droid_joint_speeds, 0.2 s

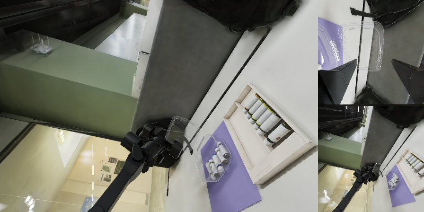R joints 10 137 116 -11 -1 -92, 655 122 220, 82 17 -54, 53 13 84, 85. Camera 195 -382 390, 78 61 -13, 5 -28 -96

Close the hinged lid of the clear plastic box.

[0.00, 0.00, 0.00, 0.01, 0.01, -0.01, 0.01]
